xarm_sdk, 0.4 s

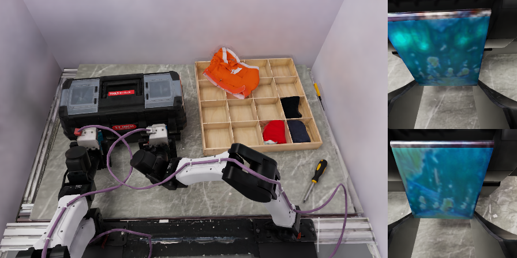R 289 110 70, 93 9 -35, 11 -99 3, 66. L 268 326 69, 90 6 -43, 6 -100 -2, 65. Camera -180 16 949, 52 -3 -85, -2 -100 2
right.set_servo_cartesian([288.7, 109.7, 70.1, 175.4, -69.4, 10.6])
right.set_gripper_position(627)
left.set_servo_cartesian([267.7, 326.0, 68.8, -177.9, -64.2, 1.8])
left.set_gripper_position(619)

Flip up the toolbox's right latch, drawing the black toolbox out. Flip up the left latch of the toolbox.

right.set_servo_cartesian([244.7, 112.8, 122.3, 183.1, -74.9, -2.8])
right.set_gripper_position(554)
left.set_servo_cartesian([266.8, 329.2, 67.4, -179.7, -63.9, 5.4])
left.set_gripper_position(550)
